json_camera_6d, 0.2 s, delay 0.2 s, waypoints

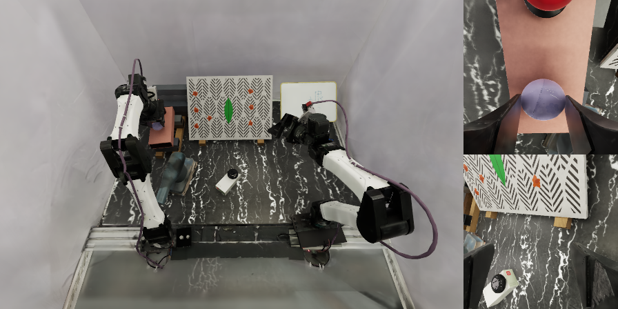R 201 -99 844, -46 -48 75, 81 12 58, 90. L -341 -141 904, -3 11 99, 99 -11 4, 50. Camera 852, -2 -52 -86
{"right": {"position": [0.201, -0.099, 0.844], "rotation": [0.368, -0.871, -0.327, 0.806, 0.123, 0.579], "gripper": 0.090}, "left": {"position": [-0.341, -0.141, 0.904], "rotation": [-0.115, -0.987, 0.110, 0.993, -0.112, 0.041], "gripper": 0.050}}

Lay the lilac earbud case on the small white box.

{"right": {"position": [0.201, -0.099, 0.844], "rotation": [0.367, -0.871, -0.327, 0.806, 0.122, 0.579], "gripper": 0.090}, "left": {"position": [-0.281, -0.105, 0.860], "rotation": [-0.036, -0.993, 0.113, 0.999, -0.037, -0.005], "gripper": 0.008}}
